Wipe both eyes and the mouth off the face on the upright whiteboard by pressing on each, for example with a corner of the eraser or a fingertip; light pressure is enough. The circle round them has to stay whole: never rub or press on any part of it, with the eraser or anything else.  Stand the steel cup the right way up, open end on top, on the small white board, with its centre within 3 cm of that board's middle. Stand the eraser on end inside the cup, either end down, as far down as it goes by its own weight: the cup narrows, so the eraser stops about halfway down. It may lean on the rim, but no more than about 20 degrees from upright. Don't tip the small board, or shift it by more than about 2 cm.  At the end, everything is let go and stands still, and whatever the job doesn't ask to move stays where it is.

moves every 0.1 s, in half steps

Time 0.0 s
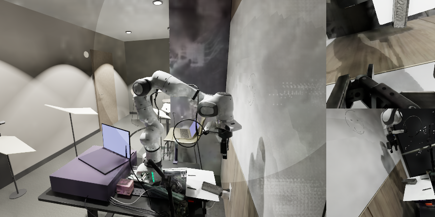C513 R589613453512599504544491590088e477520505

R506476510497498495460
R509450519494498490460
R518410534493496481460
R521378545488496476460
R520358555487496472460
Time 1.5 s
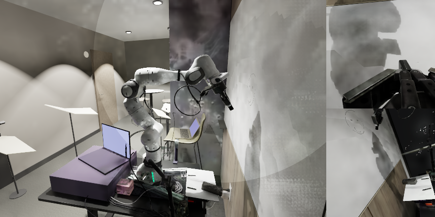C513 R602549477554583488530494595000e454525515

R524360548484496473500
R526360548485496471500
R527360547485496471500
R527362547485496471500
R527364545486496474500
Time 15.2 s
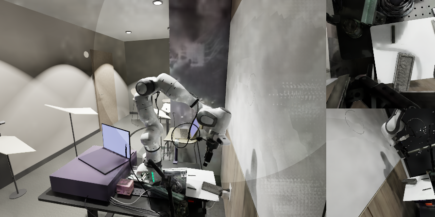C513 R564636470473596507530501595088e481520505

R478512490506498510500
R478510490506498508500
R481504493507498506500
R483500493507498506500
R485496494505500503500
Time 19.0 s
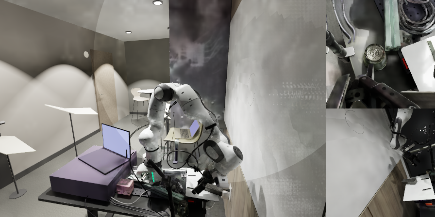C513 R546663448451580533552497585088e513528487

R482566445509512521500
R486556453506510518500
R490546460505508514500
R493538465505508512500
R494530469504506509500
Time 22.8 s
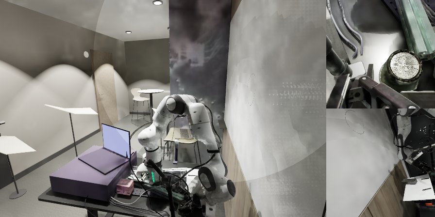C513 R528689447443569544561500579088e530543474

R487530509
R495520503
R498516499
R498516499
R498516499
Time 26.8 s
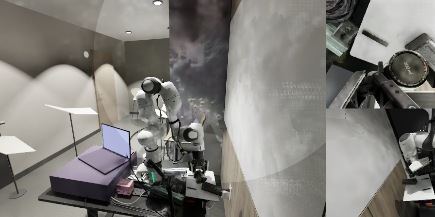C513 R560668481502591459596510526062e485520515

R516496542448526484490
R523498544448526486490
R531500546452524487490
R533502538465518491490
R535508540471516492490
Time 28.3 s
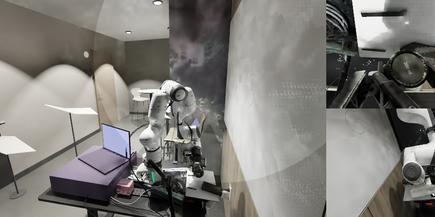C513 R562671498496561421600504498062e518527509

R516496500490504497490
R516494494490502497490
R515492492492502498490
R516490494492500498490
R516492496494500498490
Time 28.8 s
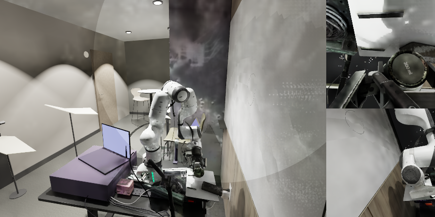C513 R563671498495559419600504496062e521528509

R511494499
R507498498
hold
hold
hold
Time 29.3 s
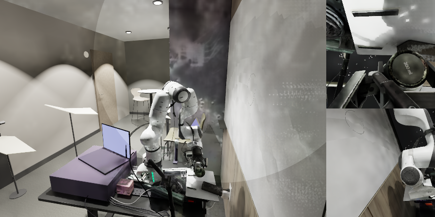C513 R564670497495558419600503496062e522529510

hold
hold
R498520499
R500540500
R499554504
R500558508
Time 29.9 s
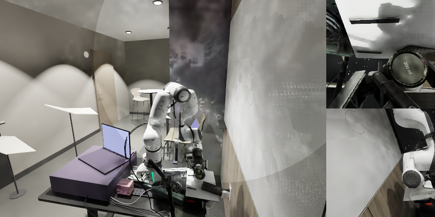C513 R564675496496557418600504497062e524530515

R499548512
R496538514
R497526512
R495518509504504501490
R494512507506506502490
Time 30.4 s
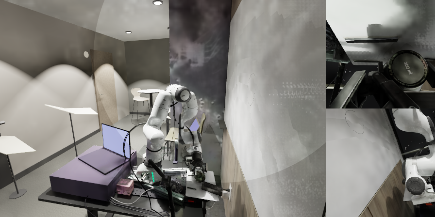C513 R565680496497555417600503499062e526533525

R492510508506506502490
R491508510506506502526
R491508510506504502526
R494506509506502502526
R495504505504502501521
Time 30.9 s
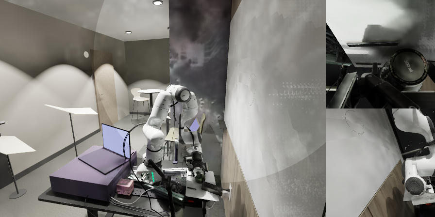C513 R564681497496557418600503497082e526533525

R495502503504502501511
hold
hold
hold
hold
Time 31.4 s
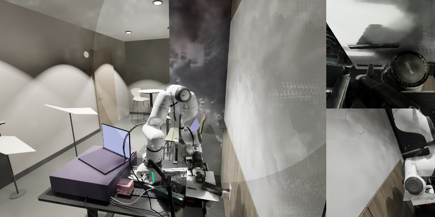C513 R564681497495558419600503496088e526533525

R498496499
R500496500
R500496500
R500496500
R500480515509500498500
R502464532519500499500
R502444540532500498500
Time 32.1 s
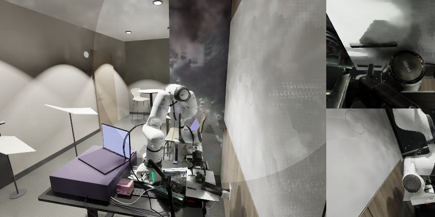C513 R564681499494560421600504496088e525532525

R501430544542500497500
R496434522549500496500
R492442498551500495500
R489454478553502496500
R487464472553502496500
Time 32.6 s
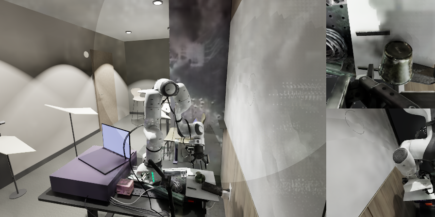C513 R566671505494583445600504497088e503522513

R487468472553502496500
R486472474551502495500
R486476475551502495500
R488480476549502496500
R488484474549502496500
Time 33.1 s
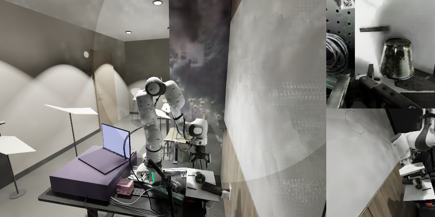C513 R566667502496597477600504497088e487520504

R490488475549502496500
R490492475551502497500
R490496477551502497500e470506450
R491500481550502499500
R492504485550502499500
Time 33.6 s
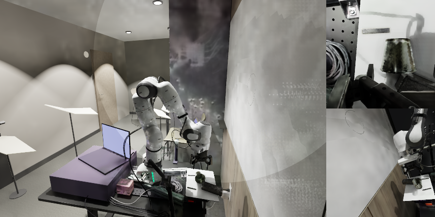C513 R565665498498599512600502497088e480521496

R493506486550502499500
R496508482549502501500
R499508479549502503500
R503510474542500505500
R506512471529500506500
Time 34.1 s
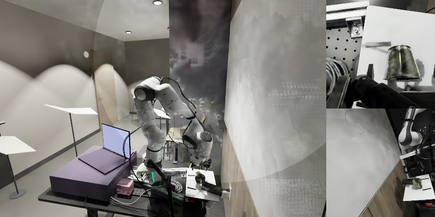C513 R563666498503590544600499495088e481522488

R507516467523498508500
R507518467523498508500
R505518464522498510500
R505520458518498509500
R504522455516496510500
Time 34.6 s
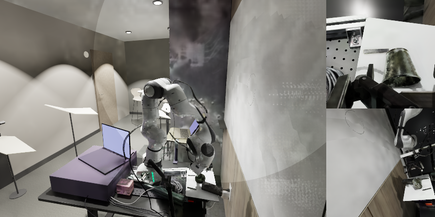C513 R564666497506577564600498494088e497522494

R502522461507496512500
R499520465501496513500
R497516472497496512500
R497510479497498510500
R498506483498500508500
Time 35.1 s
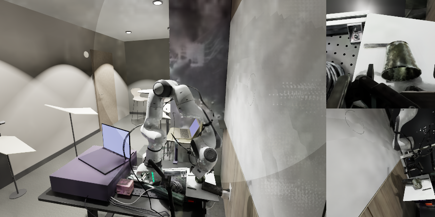C513 R564668494503576565600499496088e509524501

R500504485500500508500
R499504487500500508500
R499506489498500508500
R499506496
hold
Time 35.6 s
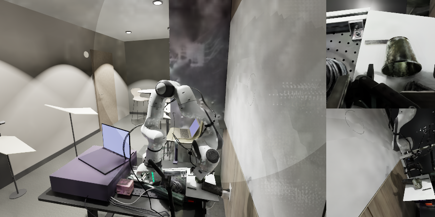C513 R564669492500576565600503497088e512525503

hold
hold
R502496501
R500496500
R499496502
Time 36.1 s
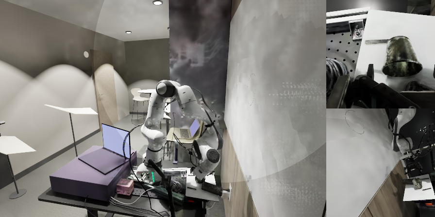C513 R564669492499576565600504496088e513525504

R499496502
R499496502
R499496502
R499496502
R503512513501498498500
R508528525502494499500
R507544537502494499500
R500558539500492500500
R491564533498492501500
R486566527496494501500
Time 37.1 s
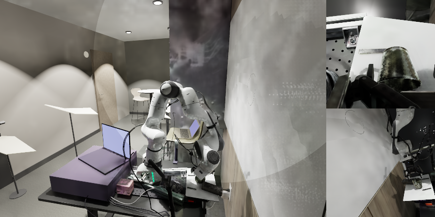C513 R567674500500575567600503497088e518527507

R486560521496494501500
R488554515496496501500
R488542505
R490532497
R491526494495498497500
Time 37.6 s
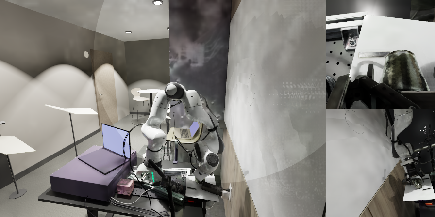C513 R566678503498574567600504498088e524530510

R494520492495498497500
R493518494
R493514496
R496508499498498499460
R498504501500500500460
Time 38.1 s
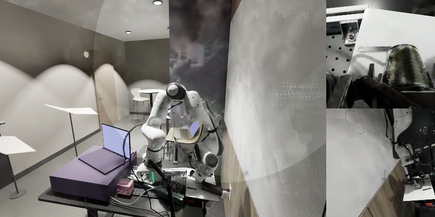C513 R565681502498576565600503499086e526531511

R499500502500500500460
R500498500500500500460
R500498500500500500460
R500498500500500500460
R500498500500500500460
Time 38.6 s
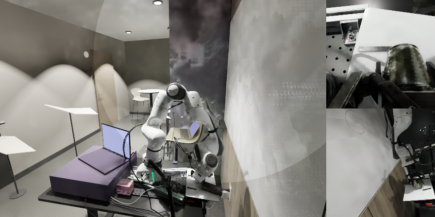C513 R565681502498576565600503499068e526531511

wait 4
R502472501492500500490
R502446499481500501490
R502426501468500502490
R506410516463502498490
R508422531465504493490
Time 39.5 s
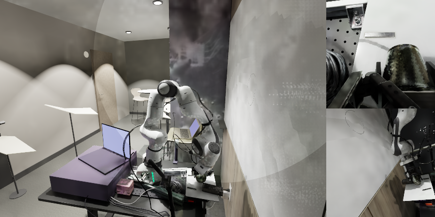C513 R564676495491589545600509502063e510524506

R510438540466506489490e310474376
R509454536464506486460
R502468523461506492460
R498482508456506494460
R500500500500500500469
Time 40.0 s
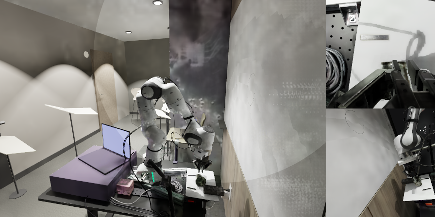C513 R566669500497598521600503501015e487521493

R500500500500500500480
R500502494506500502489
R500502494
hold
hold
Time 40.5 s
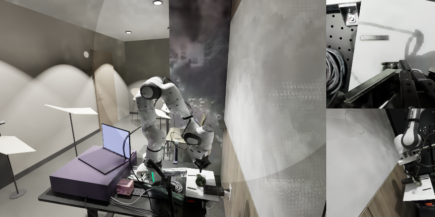C513 R566669499498598522600502501000e486521493

hold
R501488496508500502540
R500472494514498504540
R497470487522498504540
R497468481528498503540
